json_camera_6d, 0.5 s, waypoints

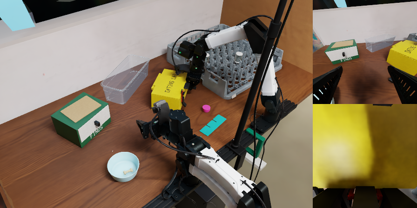R 175 -93 1351, -13 72 69, 28 -64 72, 33. L -27 52 1039, -62 -38 69, 78 -37 50, 96. Camera 881, 0 -75 -66
{"right": {"position": [0.175, -0.093, 1.351], "rotation": [-0.951, -0.286, 0.115, 0.278, -0.637, 0.719], "gripper": 0.033}, "left": {"position": [-0.027, 0.052, 1.039], "rotation": [-0.060, -0.849, -0.524, 0.784, -0.365, 0.502], "gripper": 0.096}}

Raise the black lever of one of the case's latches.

{"right": {"position": [0.187, -0.089, 1.349], "rotation": [-0.778, -0.587, -0.223, 0.277, -0.640, 0.717], "gripper": 0.034}, "left": {"position": [-0.027, 0.051, 1.039], "rotation": [-0.060, -0.849, -0.524, 0.784, -0.365, 0.502], "gripper": 0.096}}
